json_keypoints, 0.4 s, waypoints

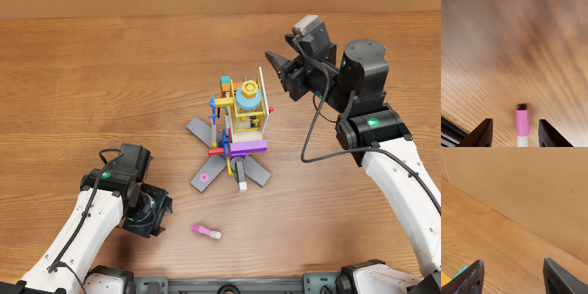R 425 -86 320, 76 59 -28, 63 -77 7, 47. L 156 157 68, -9 -33 -94, 93 -37 4, 36. Camera 21 36 913, 34 -1 -94, -2 -100 0
{"right": {"points": [334.4, -156.5, 354.3, 404.2, -59.9, 317.7, 446.5, -112.1, 322.7]}, "left": {"points": [166.4, 197.0, 180.6, 181.7, 146.8, 69.2, 129.8, 167.3, 66.8]}}

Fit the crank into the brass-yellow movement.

{"right": {"points": [307.1, -124.4, 411.5, 383.2, -32.0, 376.6, 422.8, -86.4, 384.6]}, "left": {"points": [160.3, 260.3, 177.0, 184.4, 203.8, 70.2, 134.2, 227.4, 61.1]}}
